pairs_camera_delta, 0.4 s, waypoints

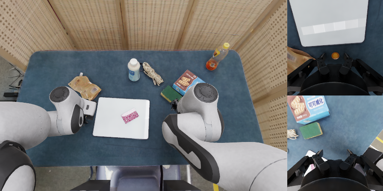R 170 106 759, -3 35 94, 52 81 -29, 85. L -311 111 869, -3 36 93, -13 93 -36, 66. Camera 877, 3 -36 -93

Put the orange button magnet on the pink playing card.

R: rotation rx=+0.0 ry=+0.1 rz=+0.1 grip=+1 | L: position x=+0 y=+1 z=-3 rotation rx=+0.0 ry=-0.1 rz=+0.0 grip=+1
